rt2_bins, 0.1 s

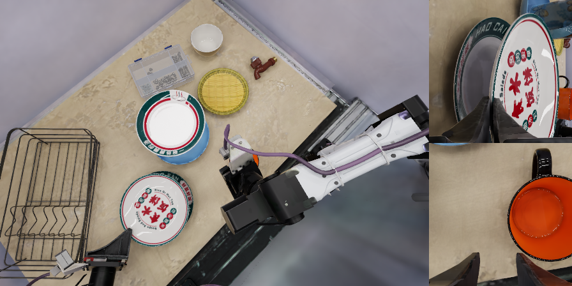R 142 -83 128, 60 -7 -80, -18 -98 -5, 35. L 248 242 81, 70 -61 -38, 0 -53 85, 4. Camera 139 -1 767, 18 -16 -97, -69 -72 -1

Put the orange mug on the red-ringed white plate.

0 128 128 128 128 128 128 153 128 128 128 128 128 128 255
